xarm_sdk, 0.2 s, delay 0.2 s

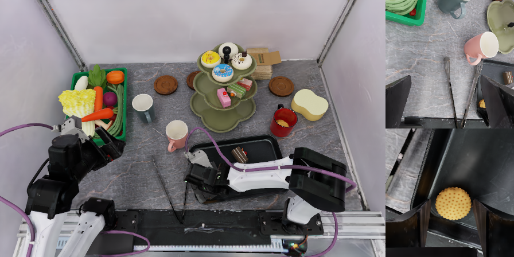R 115 -33 20, 37 23 -90, 54 -84 0, 57. L 176 267 230, 83 -8 -55, 22 -87 45, 92. Camera -167 -26 940, 50 5 -86, 2 -100 -5
right.set_servo_cartesian([114.6, -33.4, 20.1, 179.8, -25.8, 33.0])
right.set_gripper_position(526)
left.set_servo_cartesian([175.5, 267.0, 230.5, 140.9, -44.7, 43.9])
left.set_gripper_position(844)

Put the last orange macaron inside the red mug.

right.set_servo_cartesian([114.2, -34.2, 17.1, 179.6, -25.3, 33.2])
right.set_gripper_position(269)
left.set_servo_cartesian([175.6, 267.1, 230.5, 140.9, -44.7, 43.9])
